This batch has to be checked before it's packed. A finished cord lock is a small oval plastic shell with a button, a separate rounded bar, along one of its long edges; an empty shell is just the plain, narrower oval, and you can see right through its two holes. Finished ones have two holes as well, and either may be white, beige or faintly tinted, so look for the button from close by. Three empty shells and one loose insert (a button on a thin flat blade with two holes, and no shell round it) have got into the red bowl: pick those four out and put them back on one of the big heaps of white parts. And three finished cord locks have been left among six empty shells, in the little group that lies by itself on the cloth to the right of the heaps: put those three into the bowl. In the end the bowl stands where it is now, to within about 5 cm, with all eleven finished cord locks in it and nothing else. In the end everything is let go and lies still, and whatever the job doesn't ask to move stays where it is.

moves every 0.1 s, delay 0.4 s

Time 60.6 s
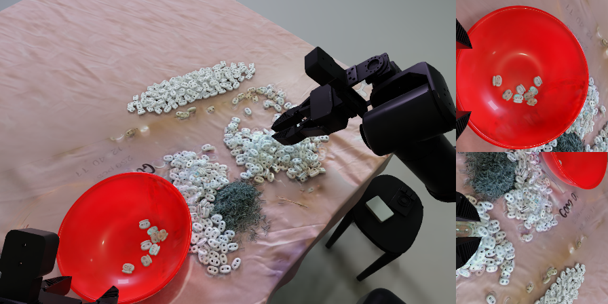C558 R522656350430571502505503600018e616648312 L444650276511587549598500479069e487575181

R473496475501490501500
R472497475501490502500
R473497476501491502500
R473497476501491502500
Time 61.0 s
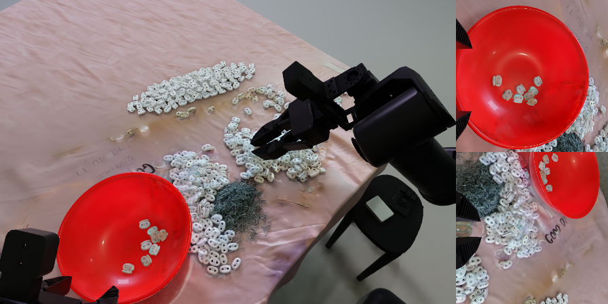C558 R512655342428569494494502600018e613647312 L444650276511587549598500479069e487575181

R472496476501491502500
R473498476501494500500
R473498477502497499500
R473498476
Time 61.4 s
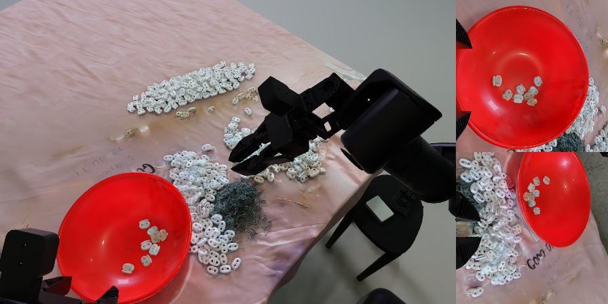C558 R499653330428567484479501598018e607644315 L444650276511587549598500479069e487575181

R473498476501499498500
R473499478
R472498480502500498500
R472503481
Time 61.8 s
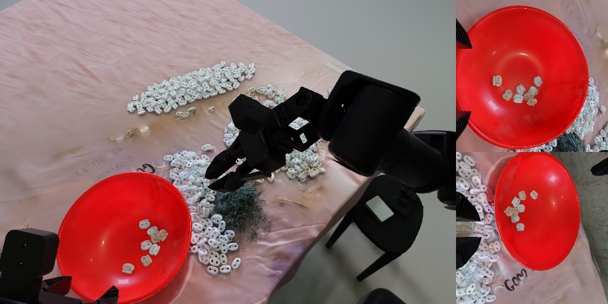C558 R488653320429567481474500597018e600638320 L444650276511587549598500479069e487575181

R471506484502500498500
R475518488
R476523493
R481527494
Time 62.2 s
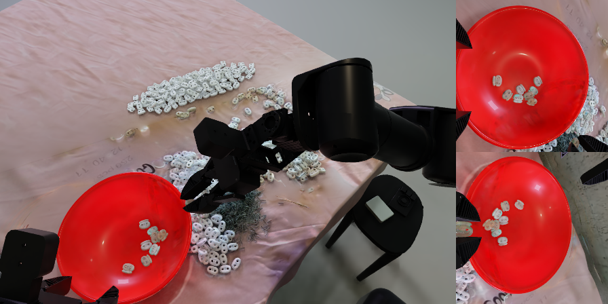C558 R477653310430569481474500597018e592629326 L444650276511587549598500479069e487575181

R484524498
R487520499
R493511501
R495509501
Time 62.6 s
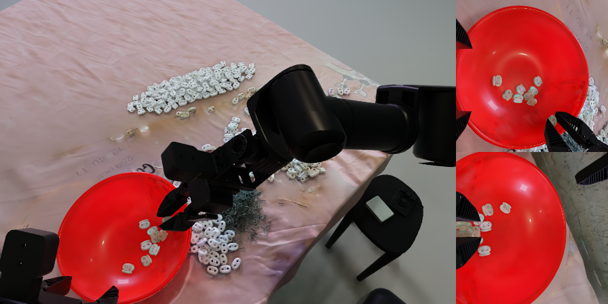C558 R467661305431570481474500597018e586620330 L444650276511587549598500479069e487575181

R493509499
R494511500
R495508501
R496507501
